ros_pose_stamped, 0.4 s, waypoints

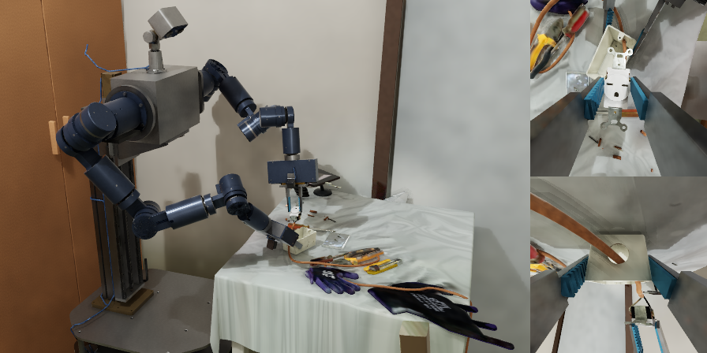R 503 -78 34, 32 69 -65, -91 42 0, 61. L 490 -1 123, 15 -23 -96, -99 -9 -13, 31. Camera 994 -1677 871, -32 88 -34, 94 34 0
right_pose: {position: {x: 0.5027, y: -0.0782, z: 0.0342}, orientation: {x: -0.489, y: 0.765, z: 0.226, w: 0.354}}
right_gripper: {position: 0.0606}
left_pose: {position: {x: 0.4901, y: -0.0006, z: 0.1225}, orientation: {x: 0.726, y: -0.673, z: 0.134, w: 0.034}}
left_gripper: {position: 0.0313}

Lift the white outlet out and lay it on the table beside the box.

right_pose: {position: {x: 0.5034, y: -0.0873, z: 0.0330}, orientation: {x: -0.445, y: 0.791, z: 0.206, w: 0.366}}
right_gripper: {position: 0.0487}
left_pose: {position: {x: 0.4872, y: -0.0067, z: 0.1246}, orientation: {x: 0.728, y: -0.669, z: 0.148, w: 0.018}}
left_gripper: {position: 0.0206}
